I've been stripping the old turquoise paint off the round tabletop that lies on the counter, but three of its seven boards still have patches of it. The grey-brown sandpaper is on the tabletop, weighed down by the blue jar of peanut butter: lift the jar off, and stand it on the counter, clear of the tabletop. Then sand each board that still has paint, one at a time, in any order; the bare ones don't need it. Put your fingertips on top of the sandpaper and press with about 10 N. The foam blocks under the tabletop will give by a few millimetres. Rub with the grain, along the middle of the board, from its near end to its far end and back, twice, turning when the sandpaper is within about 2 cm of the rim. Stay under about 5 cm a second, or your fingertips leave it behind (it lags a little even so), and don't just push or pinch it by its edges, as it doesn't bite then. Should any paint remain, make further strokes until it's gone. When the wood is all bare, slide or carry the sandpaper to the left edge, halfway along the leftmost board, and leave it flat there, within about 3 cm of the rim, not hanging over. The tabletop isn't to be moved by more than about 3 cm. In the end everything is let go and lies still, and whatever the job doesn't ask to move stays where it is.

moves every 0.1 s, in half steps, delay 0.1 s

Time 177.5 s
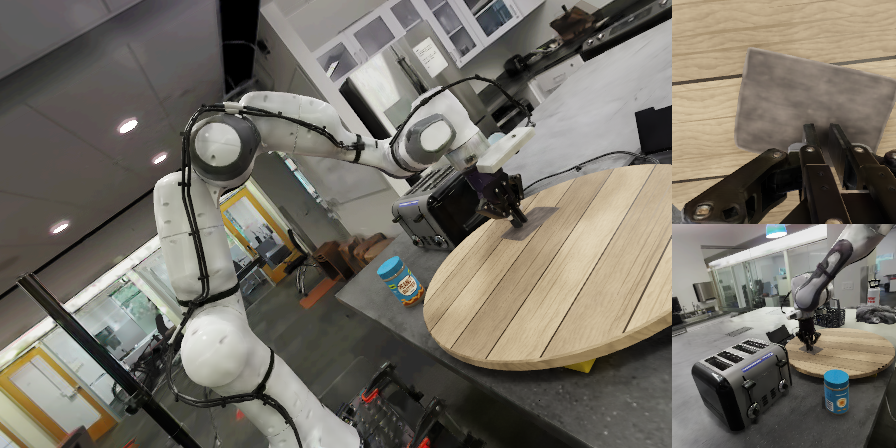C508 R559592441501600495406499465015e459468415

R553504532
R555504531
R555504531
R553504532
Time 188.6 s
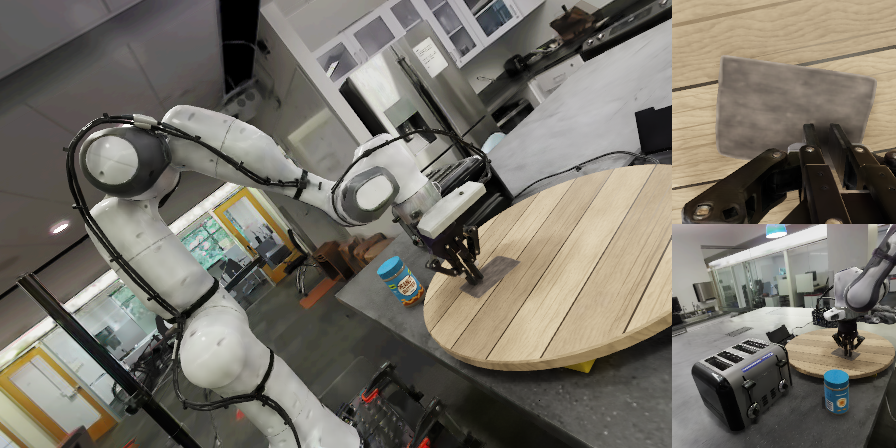C508 R517592419501600496404500472015e430450402

R446510462496506505500
R446510462497506506500
R447510464495506507500
R447508464495504507500
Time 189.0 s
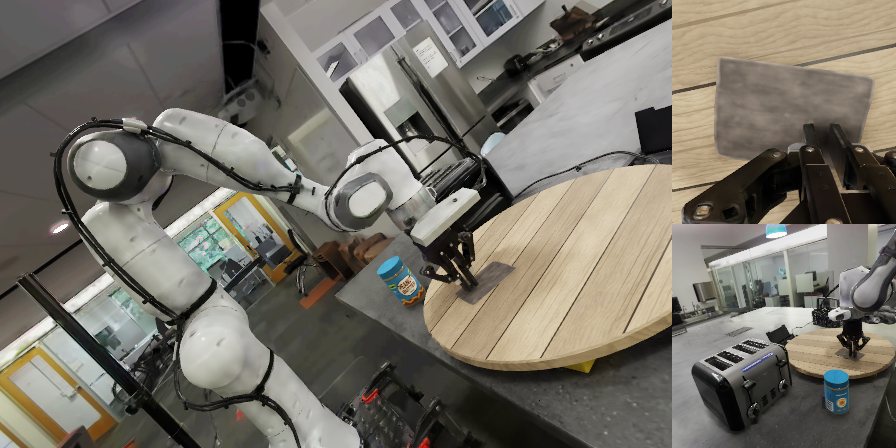C508 R513592417501600496404500474015e427450400

R447508464494504506500
R444508463494504506500
R444508463495504507500
R444510463497502506500
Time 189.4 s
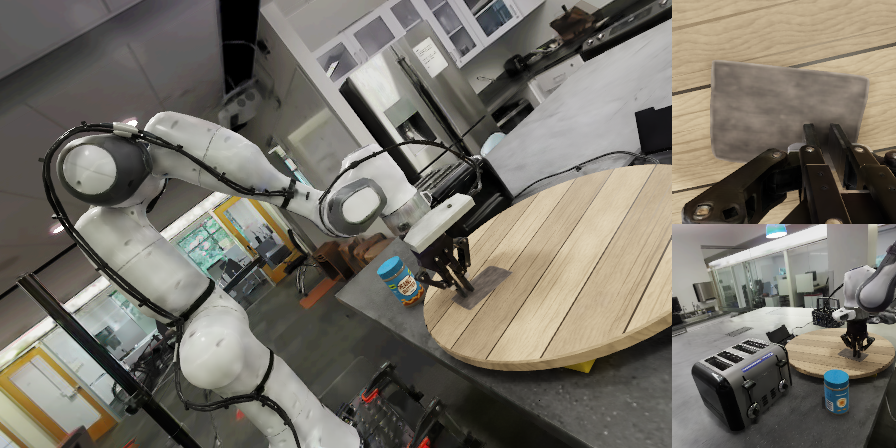C508 R509593415501600496403500475015e423449399

R446508462497502506500
R446508462497502506500
R446508462495500507500
R446508462495500507500
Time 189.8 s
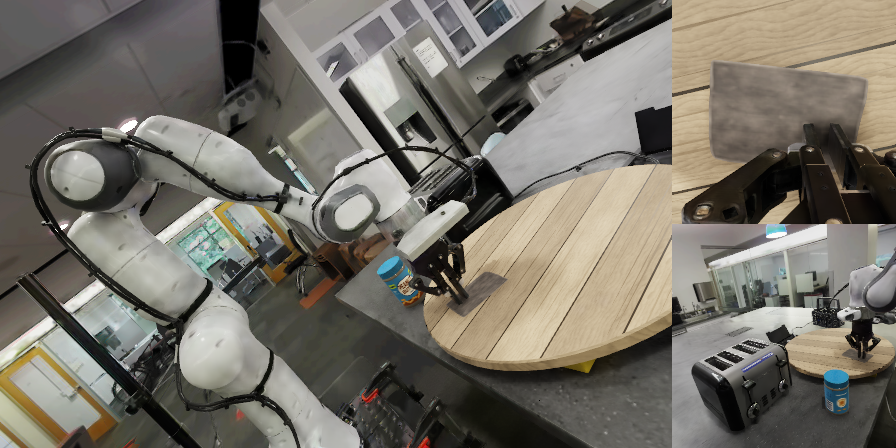C508 R505593413501600496403500476015e420448398

R447508464495500507500
R446508462497500506500
R444508463497500506500
R444508463497500506500
